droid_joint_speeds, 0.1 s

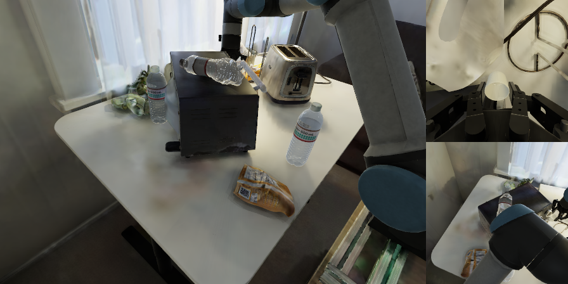R joints -204 -43 61 -92 -85 19, 716 -151 91, -20 20 -96, -70 -72 0, 37. Camera 138 570 476, 52 -59 -62, -72 -69 6

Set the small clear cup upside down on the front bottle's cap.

[0.17, 0.20, -1.06, 0.87, -0.16, -0.56, 0.56]
